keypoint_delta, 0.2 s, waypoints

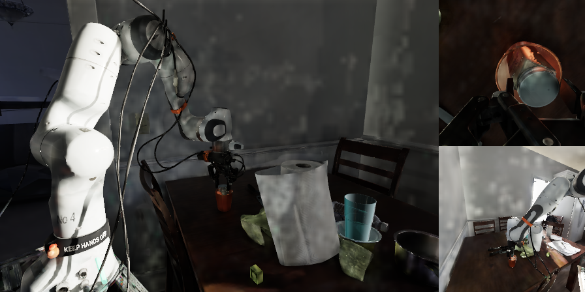R 7 396 973, 0 100 1, -86 0 51, 56. Camera 497, 0 21 98, 100 2 0

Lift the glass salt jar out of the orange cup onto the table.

R499503499496500500504500496
